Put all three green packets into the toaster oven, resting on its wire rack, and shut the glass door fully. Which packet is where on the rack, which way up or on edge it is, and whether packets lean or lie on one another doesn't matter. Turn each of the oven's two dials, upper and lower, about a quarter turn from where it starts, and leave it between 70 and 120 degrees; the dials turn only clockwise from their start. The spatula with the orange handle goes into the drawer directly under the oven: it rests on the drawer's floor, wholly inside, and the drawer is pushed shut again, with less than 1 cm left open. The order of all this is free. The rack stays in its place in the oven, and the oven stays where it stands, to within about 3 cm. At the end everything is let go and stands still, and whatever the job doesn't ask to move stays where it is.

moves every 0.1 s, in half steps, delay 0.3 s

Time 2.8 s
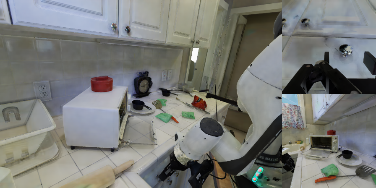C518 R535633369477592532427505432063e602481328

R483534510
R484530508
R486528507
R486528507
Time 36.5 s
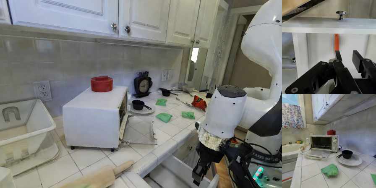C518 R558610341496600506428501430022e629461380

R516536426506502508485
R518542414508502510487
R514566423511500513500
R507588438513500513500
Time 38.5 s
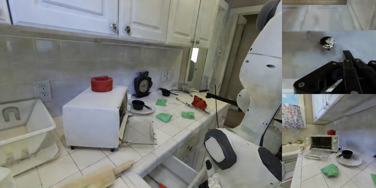C518 R550636338471591531427500432000e603473343

R414508574510498509500
R419506571510498509500
R417506573509498506500
R416506575507498504500
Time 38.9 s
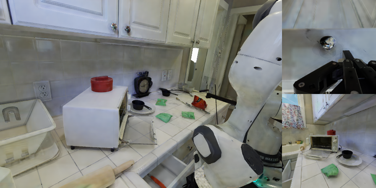C518 R541636348467588535426500432000e599475342

R433508556
R433508556
R431508556
R434508554e457522518
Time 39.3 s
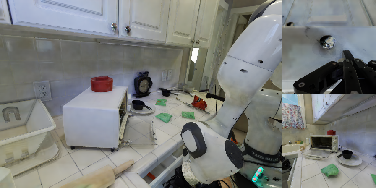C518 R532636358464585539426500432000e595478342

R436506553e457520525
R452506538
R466506523
R474506514502494499500
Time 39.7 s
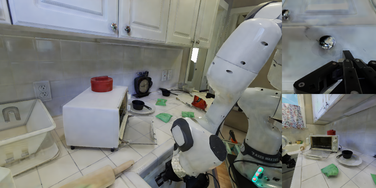C518 R524636365464584540426499433000e591480344

R476504515504494499500
R493484494498494493500
R512462474491496487500
R536428453482496481514
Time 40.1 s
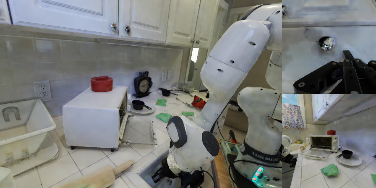C518 R522636367464585538426499433000e589480346

R563400435473498475500
R575368444466500471512
R578346457460500468500
R564376480471498477520e648426630
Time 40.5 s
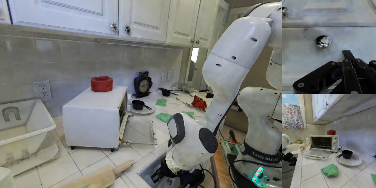C518 R522632364469588536425501434007e592477350

R559370494469500476520e657442626
R555366501467502476517
R548376499469502476509
R540388495470500480500
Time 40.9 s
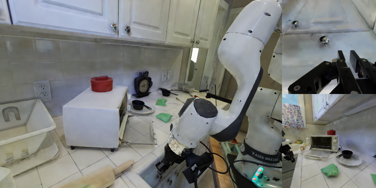C518 R528616359481595524423501437022e609466365

R533428491478498489500
R523462491485496492500
R516488492491496496500
R512502493493496496500
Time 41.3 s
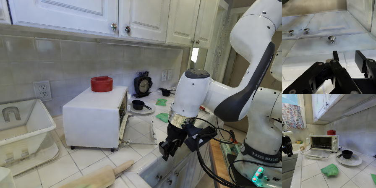C518 R533598360492599513420501440035e626461378

R508506494495496497500
R506504493495496497500
R501502494
R499500494
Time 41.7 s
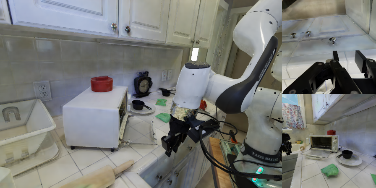C518 R535595360494599509420501440035e631461382

R499500494
R499498494
R497498495
hold
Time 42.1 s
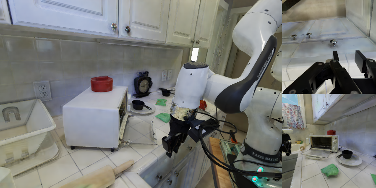C518 R536596359495600508421501439035e631461382

hold
hold
hold
hold
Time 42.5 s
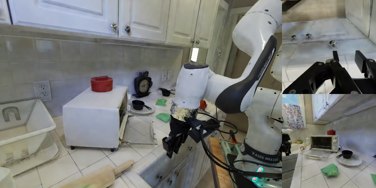C518 R536595359495600507421500438035e631461383

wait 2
R499488529496500499517
R503476556493498496517
R506472563493498494514
R510464578492498492527
R513458583490498491521
R514456590490496489518
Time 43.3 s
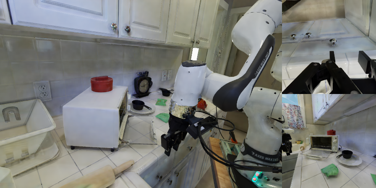C518 R535594362495600505421500438049e632462384

R511464573492498492510
R511468575492498492516
R512474579490496489515
R513476592491496487512
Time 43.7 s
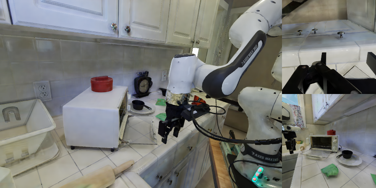C518 R536589374499600500422499438072e637463390

R510480578492496490500
R509484582492498490500
R511488585492498490500
R512492595491496487500
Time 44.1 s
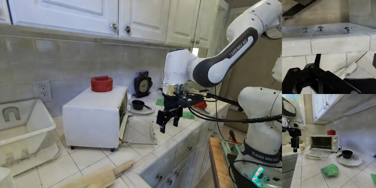C518 R537586385503600495423499437088e641464393

R509494582495498488500e474494481
R506500588495498488500e457490473
R505504592495496486500
R506510604495496485500
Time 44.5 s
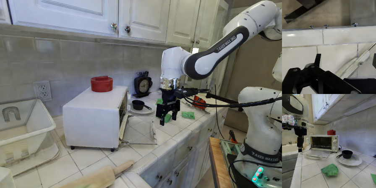C518 R538584396506599488423497436088e641464395

R505510592499496485500
R504510596499496485500
R504510596498496483500
R504512604496496483500
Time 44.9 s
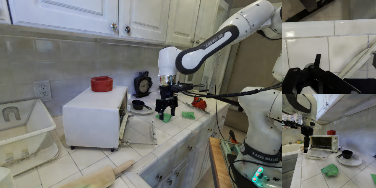C518 R540583407510598482424495435088e637464394

R501510591500496484500
R500512595502496482500
R502514597503494480500
R503516608501494480500
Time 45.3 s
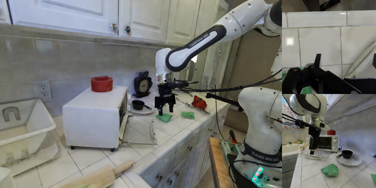C518 R541584419513596476424494435088e628463390

R507518598503494480500
R510522603501494480500
R511526601497494479500
R510526603495496478500
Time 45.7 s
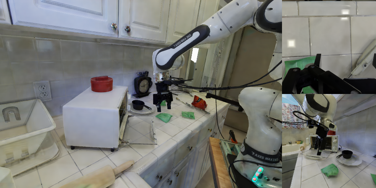C518 R540584431516595472425493434088e612465382

R509526591494496480500
R509528582494496480500
R507526567496496483500
R505524559495498485500
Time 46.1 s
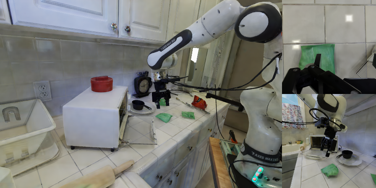C518 R541585443521593470426496433088e596471379

R504522550495498486500
R506522545495498486500
R507520539496500489500
R506520534496500489500
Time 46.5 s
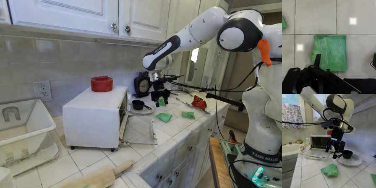C518 R542587452526591469427497432088e587477382

R507520530496500491500
R506518528496500491500
R508520529496500491500
R507518522496502491500
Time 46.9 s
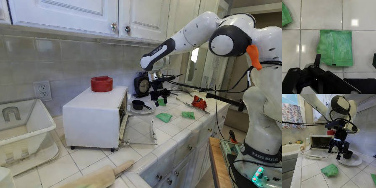C518 R542587457528590468428498431088e583481385

R506518516498502491500
R507518512498502493500
R506518508498502493500
R507516506498502493500
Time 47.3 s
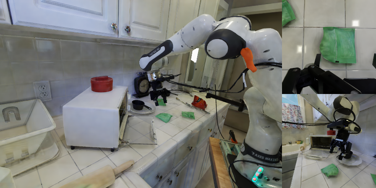C518 R542587459530590467428499431088e581483386

R508516508498502493500
R508516508498502493500
R506512508
R503506505
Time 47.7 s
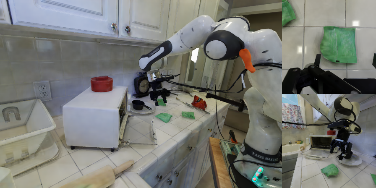C518 R542588460530589467428499431088e580484387

hold
R499496498
R499494498
R500496498
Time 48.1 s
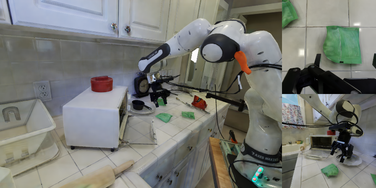C518 R543590461533588465427500431088e578486389

R501496496
R503496497
R503496497
R503496497
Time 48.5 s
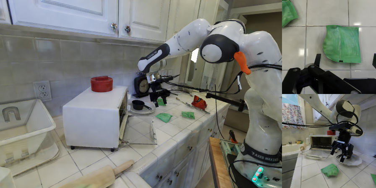C518 R543590461533588466427500431088e578486389

R503498497
R503498497
R503498497
R503498497
R503498497
R503498497
R503500497
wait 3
